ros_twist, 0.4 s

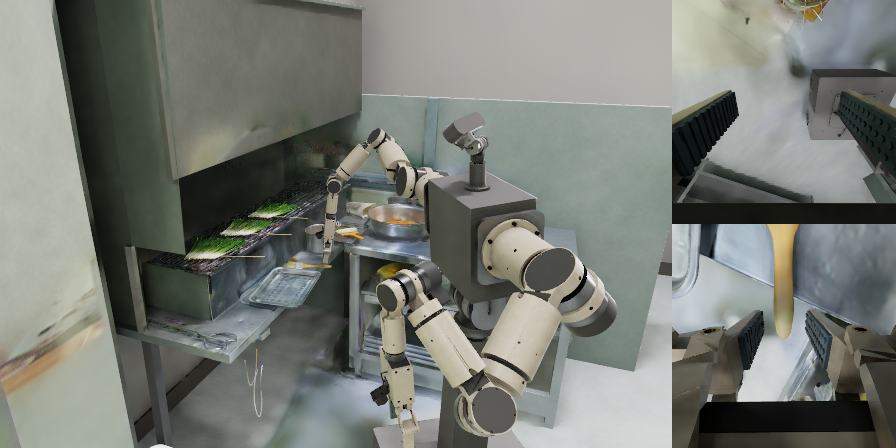R 345 -701 45, 11 -2 -99, -16 -99 0, 37. L 396 449 167, -11 0 -99, 0 -100 0, 76. Base. Head -50 45. Camera 684 1217 906, -18 -92 -34, -98 20 0

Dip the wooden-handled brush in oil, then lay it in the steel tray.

right_twist: {linear: {x: -0.003, y: 0.002, z: -0.088}, angular: {x: 0.00, y: 0.00, z: 0.00}}
right_gripper: {position: 0.037}
left_twist: {linear: {x: 0.000, y: 0.000, z: 0.000}, angular: {x: 0.00, y: 0.00, z: 0.00}}
left_gripper: {position: 0.076}
cmd_vel: {linear: {x: 0.000, y: 0.000}, angular: {z: 0.000}}
head: {pan: 0.00, tilt: 0.00}
